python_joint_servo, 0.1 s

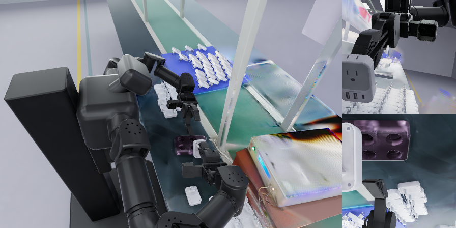R joints -69 -90 83 -115 21 -51 14, 323 -151 210, 14 84 -52, 14 51 85, 14. L joints 117 128 97 -97 -23 -47 9, 332 -49 214, -6 -100 0, -17 1 -98, 105. Camera 22 -679 1002, 20 69 -70, 96 -28 0
right.servo_j([-1.204, -1.567, 1.444, -2.007, 0.359, -0.899, 0.242])
right.gripper.move(0.014)
left.servo_j([2.043, 2.236, 1.685, -1.696, -0.409, -0.820, 0.161])
left.gripper.move(0.105)

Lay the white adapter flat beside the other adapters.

right.servo_j([-1.227, -1.576, 1.422, -2.024, 0.328, -0.900, 0.370])
right.gripper.move(0.000)
